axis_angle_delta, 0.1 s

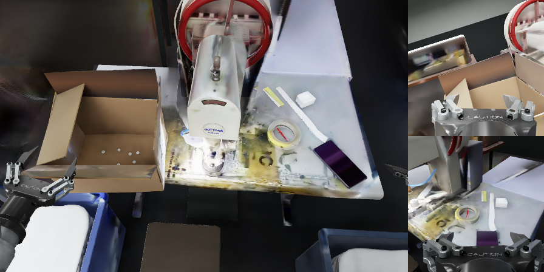R 422 -436 231, 76 34 -55, 40 -92 0, 101. L 476 357 324, 94 -23 -26, -30 -91 -29, 80. Camera 120 89 860, 56 -7 -83, -13 -99 0

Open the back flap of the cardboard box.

left position: 3.4 -1.2 0.0; rotation: 0.98 0.07 0.19 1.1; gripper: 8.0
